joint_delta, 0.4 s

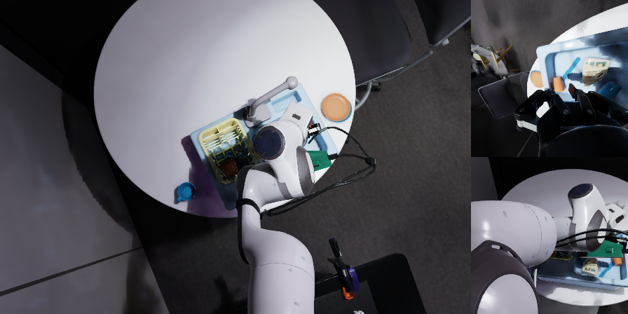R joints 49 42 -56 -113 11 146 -3, 645 -110 139, 12 -45 -88, 7 89 -45, 43. Camera 485 161 1145, 16 -6 -99, -33 -94 0

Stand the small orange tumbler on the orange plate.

R522582490540469520518499
